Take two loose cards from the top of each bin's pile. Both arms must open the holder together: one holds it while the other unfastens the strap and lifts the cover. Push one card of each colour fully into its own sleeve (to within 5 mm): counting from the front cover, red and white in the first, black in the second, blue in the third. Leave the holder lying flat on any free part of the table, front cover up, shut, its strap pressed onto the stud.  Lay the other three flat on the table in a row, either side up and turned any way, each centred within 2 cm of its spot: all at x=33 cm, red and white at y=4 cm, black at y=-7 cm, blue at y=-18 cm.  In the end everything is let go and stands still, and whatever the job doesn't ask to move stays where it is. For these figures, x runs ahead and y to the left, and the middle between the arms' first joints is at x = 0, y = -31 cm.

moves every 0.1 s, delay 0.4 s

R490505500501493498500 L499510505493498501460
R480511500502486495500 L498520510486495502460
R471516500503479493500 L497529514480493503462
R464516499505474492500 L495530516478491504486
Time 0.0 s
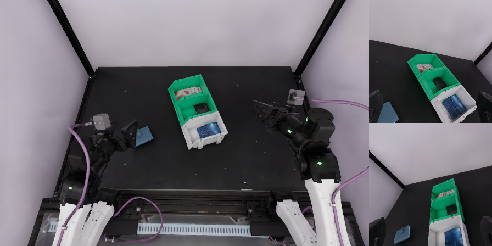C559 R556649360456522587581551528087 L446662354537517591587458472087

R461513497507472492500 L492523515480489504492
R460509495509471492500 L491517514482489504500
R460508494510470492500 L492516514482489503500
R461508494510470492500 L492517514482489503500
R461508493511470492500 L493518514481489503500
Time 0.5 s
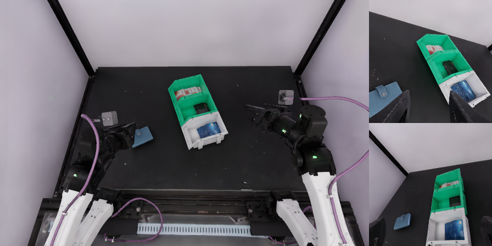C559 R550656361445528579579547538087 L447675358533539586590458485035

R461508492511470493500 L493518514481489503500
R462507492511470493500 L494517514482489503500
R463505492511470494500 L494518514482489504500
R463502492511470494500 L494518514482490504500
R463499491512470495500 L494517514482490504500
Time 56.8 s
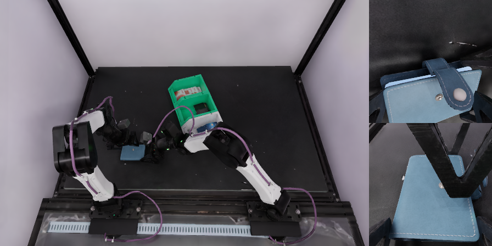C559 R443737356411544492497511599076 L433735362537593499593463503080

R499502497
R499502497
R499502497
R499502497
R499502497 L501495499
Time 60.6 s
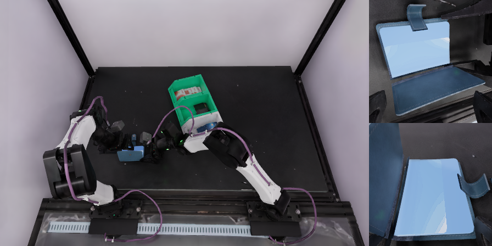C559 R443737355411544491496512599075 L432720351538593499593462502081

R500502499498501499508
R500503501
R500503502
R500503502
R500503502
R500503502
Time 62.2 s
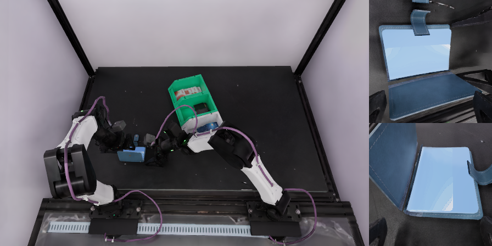C559 R450736351415552488496516599086 L433722352537593500593463500081

R509430517516500508500 L506501488
R510423518518500508500 L505499487
R504433517516500510500 L505498492
R512433515509502512484 L505501486
R517427516504504516484 L505503482
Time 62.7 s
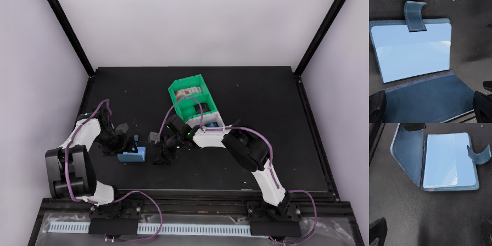C559 R459729350423563487497516599086 L435724349537593499593463501081

R513431516504504517489 L504503484
R506434514504502518500 L504501489
R508434508500502520500 L503502489
R518434504494504521500 L503506483
R517435503496504521500 L503506484
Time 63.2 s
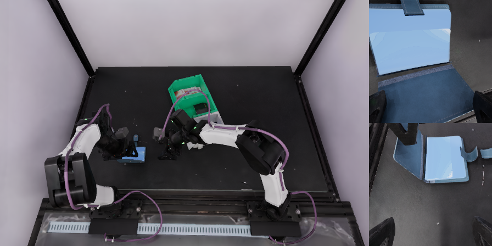C559 R467720351425566490500515599070 L436725345537593499593463501081

R520425507496505524500 L502506484
R520422507495505525500 L501506485
R515430505497503523500 L501506486
R520428505496504524500 L500491496
R524427503495505525500 L499477507
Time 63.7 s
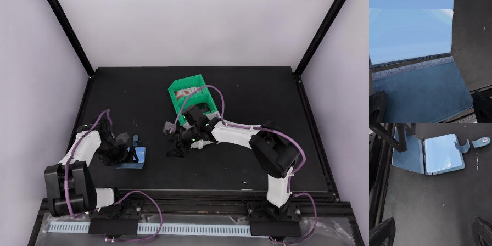C559 R475714351422561488508528596070 L437726340537593499593463502081

R532426500491506526500 L500467513
R522430503497504523500 L500471513
R522429502498503524500 L502472511
R522433500498502522500 L509477514498498502474
R528436497496503522500 L514475525500497505474
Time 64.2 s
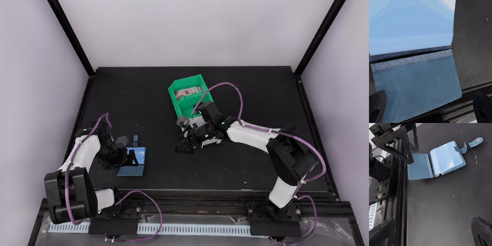C559 R486705350415551487515548586070 L436725337537593500593463502081

R527436500498503521500 L516477530502496507484
R526437499500503521500 L516482533502494509500
R525439497500502520500 L515485537503492510500
R527441496500502519500 L517485542504491511500
R528441496500502519500 L518484545506491512500
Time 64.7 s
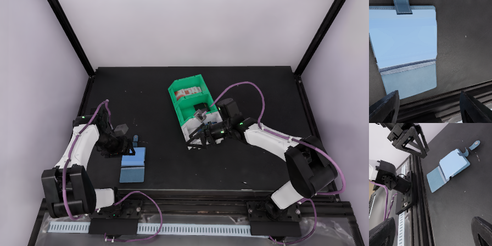C559 R497695350408537489518566572070 L438715346535594502594465499055

R529442494501502518500 L517483548507490512500
R529444493500501517500 L516483549508490512500
R530444492501501517500 L517484549508490512500
R531445491501501516500 L517484549509491512500
R531447490501501515500 L518484547509491512500
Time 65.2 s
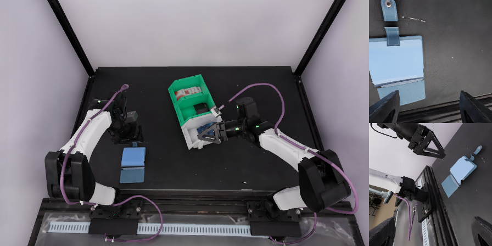C559 R507686350403525493517581557070 L446711358525597503597475501055

R522453490506499512500 L519486546508491512500
R513459490511497509500 L519487544508491512500
R506467490514496507500 L519489541507492512500
R504471491516497506500 L520492538508492510500
R504473491517497505500 L521493537509492507500
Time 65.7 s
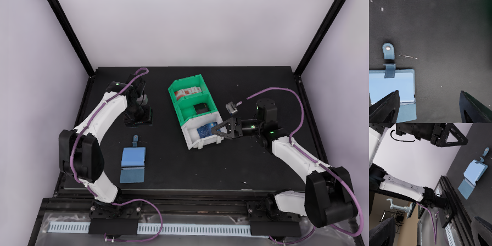C559 R518677351401512500511592539070 L454707375512599511599487506055

R504473492518497504500 L522494536509492505500
R504475493517498504500 L524496537510492502500
R502480496515499503500 L527497539511493500500
R501486501512500502500 L528499537512493498500
R501492503508500501500 L532500541514494497500
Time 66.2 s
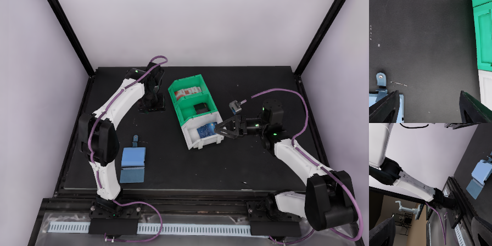C559 R520673350400508498507593536070 L463706391502598519599496510055

R500495504505501501500 L535500543515494496500
R500496504504501501500 L537499545516494496500
R499497503 L538500545516494495500
R499500503 L538499544516493495500
R500502502 L536498542516493495500
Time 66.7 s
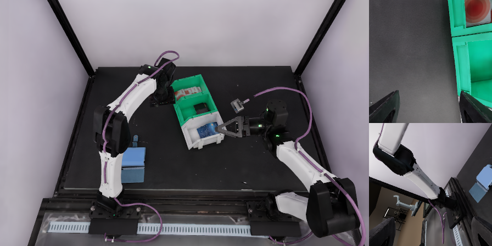C559 R520668347400505497503589546070 L472709403502597525599494515055

R500503502497501499500 L528494534514494496500
R500502502497501499500 L524493530513495496500
R500502502497501499500 L521491527512495497500
R500502501 L521490527512495497500
R500503501 L520491524512496497500
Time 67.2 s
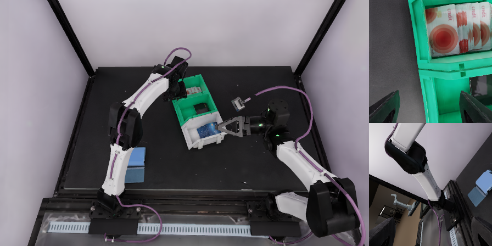C559 R520667348400504497502586551070 L484714416505594535598488517055

R500502501 L518492519510496497500
L516490517510496498500
L515488518510496498500
L515489517509496498500
L515489516509497498500
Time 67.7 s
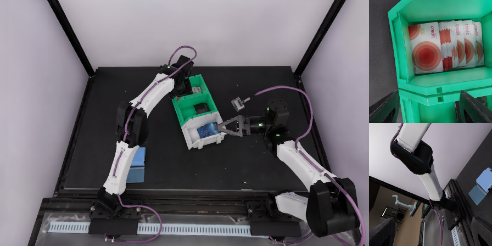C559 R520667348400505497503588548070 L490716423506591541597485519055

L514490515509497498500
L511490511508497498500
L510488510507497498500
L509487510507497498500
L509487509507497499500
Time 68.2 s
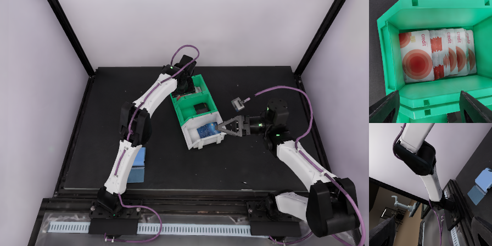C559 R520668348400505498504588548070 L493717426507590544597483519055

L508489507506497499500
L507490506506497499500
L507491505505498499500
L505493505504499499500
L502494504503499499500
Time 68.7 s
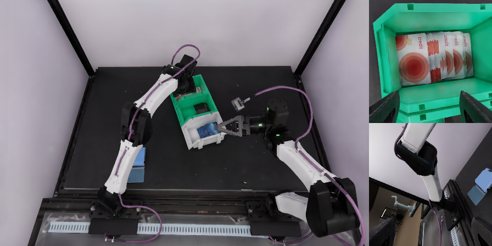C559 R520668348400505498504588548070 L494717428507589545596482520055

L500496504
L499498502
hold
hold
hold
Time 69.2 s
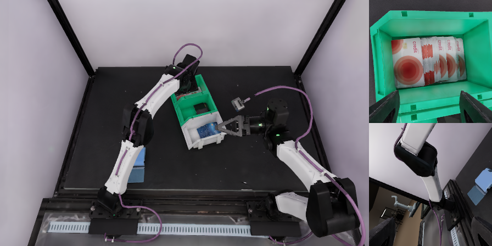C559 R520668348400505498504588548070 L496715429507587549596480520055

L499505509501499499506
L499511519501498498506
L499517527502497497500
L496525530501496497500
L490530523498496498500
L488528519498496498500
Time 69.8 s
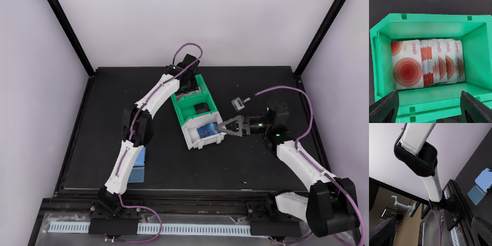C559 R520668348400505498504588548070 L496714430508586551596479521058

L488526511497498499500
L490525506497499499500
L493523506
L493526505
L493521505
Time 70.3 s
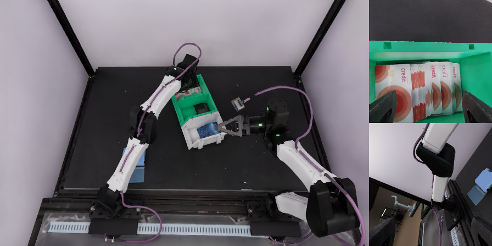C559 R520668348400505498504588548070 L496722441508583555594476523060

L495515504
L495515503
L495517501497501499500
L495520501497502499500
L494523500496502500500
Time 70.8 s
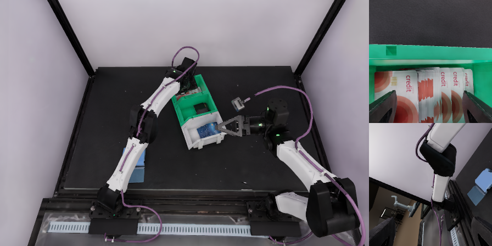C559 R520668348400505498504587548070 L495728443507583555594476525060

L493525500495502500500
L494520500496502500500
L495517499496502500500
L496513499497502500500
L496510499497502499500
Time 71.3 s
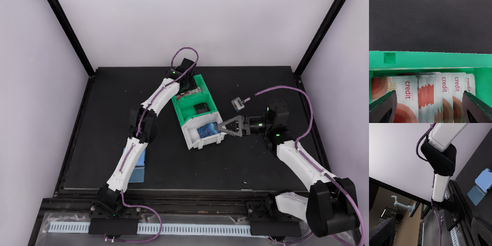C559 R520668348400505498504587548070 L494730444508583556593474525060

L496510499497502499500
L496511499497502500500
L496511498497502500500
L497510498497502501500
L499509497
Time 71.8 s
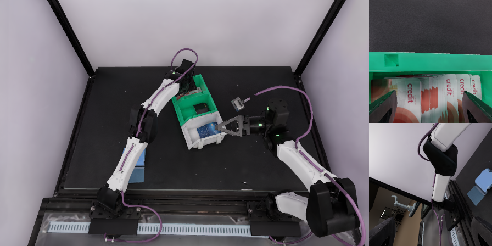C559 R520668348400505498504587548070 L494732444508583555593475526060

L501504498
L501499498
L500497499
L500498499
L500498499
